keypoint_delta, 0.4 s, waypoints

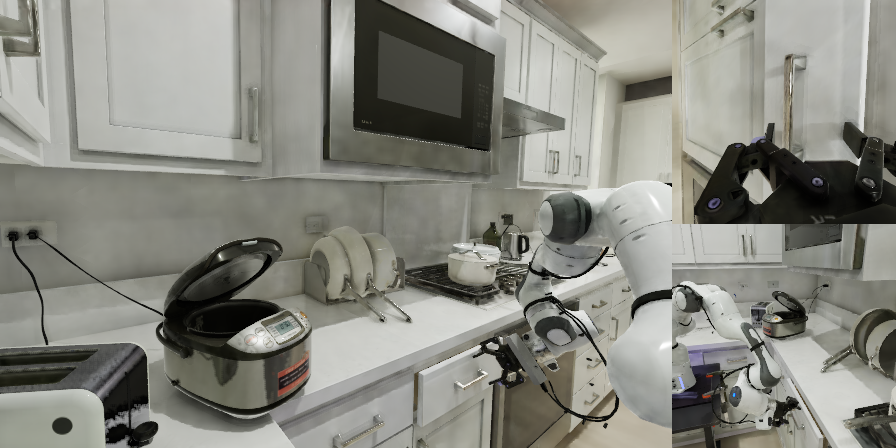R 475 551 1004, -65 63 42, -40 -76 51, 79. Camera 431, 0 8 100, 100 -1 0

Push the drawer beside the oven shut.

R488507519498495506504501502
